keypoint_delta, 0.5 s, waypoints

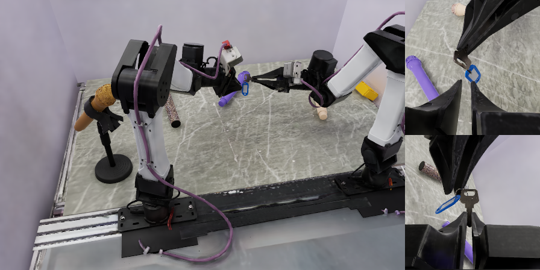R 167 505 862, -100 -6 4, 7 -80 59, 7. L 110 516 848, 90 20 38, 32 27 -91, 14. Camera 687, 0 65 76, 100 1 0

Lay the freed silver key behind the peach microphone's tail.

R500487502500510509497514489 L490507483497480520501466504
